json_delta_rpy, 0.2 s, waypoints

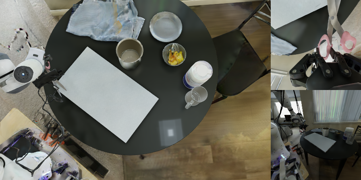R 449 323 137, 27 40 -88, -92 36 -11, 39. Camera 455 -314 1327, 15 12 -98, 63 -78 0

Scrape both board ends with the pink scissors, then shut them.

{"arm": {"position": {"x": 15.3, "y": 62.1, "z": 3.6}, "rotation": {"roll": 3.7, "pitch": -0.6, "yaw": 0.9}, "grip": 0.01}}
